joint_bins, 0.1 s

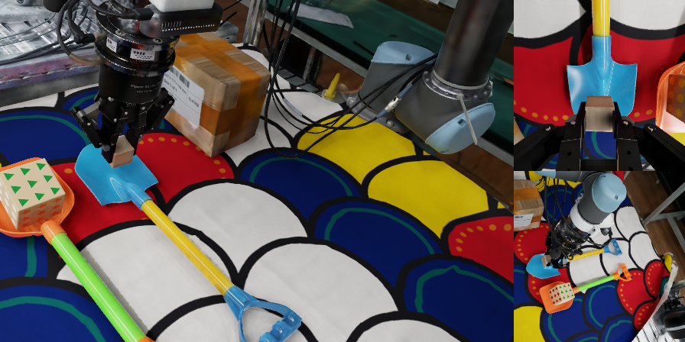R joints -19 -77 100 -114 -100 -105, 553 -132 63, 0 -17 -98, 100 -4 0, 31. Camera 831 293 455, -65 -44 -61, -68 71 21

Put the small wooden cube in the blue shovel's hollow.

128 128 128 128 128 128 0
